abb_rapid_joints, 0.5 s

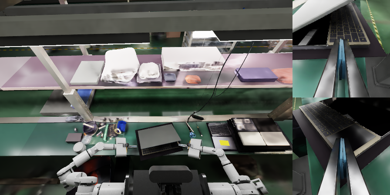R joints -96 52 82 -104 94 58 -70, 379 -202 54, 33 83 -45, 93 -38 -2, 0. L joints -100 -43 139 -108 -99 35 71, 365 205 63, 14 -89 -43, -99 -16 2, 0. Camera -42 73 1251, 64 2 -77, 0 -100 -3
T_ROB_R: MoveAbsJ [-95.5,52.3,82.3,-104.0,94.1,58.2,-69.8], vmax, fine, tool0;
T_ROB_R: g_MoveTo 0.0;
T_ROB_L: MoveAbsJ [-100.3,-43.0,138.7,-108.4,-99.4,35.4,71.2], vmax, fine, tool0;
T_ROB_L: g_MoveTo 0.0;

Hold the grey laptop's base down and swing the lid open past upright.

T_ROB_R: MoveAbsJ [-94.8,52.8,79.9,-103.4,93.8,56.2,-70.5], vmax, fine, tool0;
T_ROB_L: MoveAbsJ [-99.9,-43.0,139.5,-107.4,-103.0,34.4,76.2], vmax, fine, tool0;
